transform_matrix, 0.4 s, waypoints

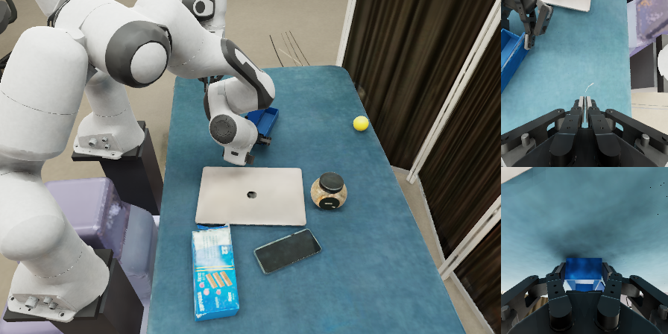R 444 232 24, 27 65 -71, -92 39 0, 52. L 287 376 120, -10 -36 -93, -99 -6 13, 3. Camera 406 -640 847, 1 67 -74, 100 -2 0
right matrix: -0.275 -0.921 0.275 0.444 -0.654 0.389 0.649 0.232 -0.704 -0.002 -0.710 0.024; gripper: 0.052
left matrix: 0.105 -0.989 -0.103 0.287 -0.932 -0.061 -0.358 0.376 0.348 0.134 -0.928 0.120; gripper: 0.003

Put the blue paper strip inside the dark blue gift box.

right matrix: -0.276 -0.921 0.276 0.444 -0.654 0.390 0.648 0.232 -0.705 -0.002 -0.710 0.024; gripper: 0.051
left matrix: -0.176 -0.977 -0.125 0.432 -0.918 0.208 -0.336 0.344 0.354 0.055 -0.933 0.148; gripper: 0.000
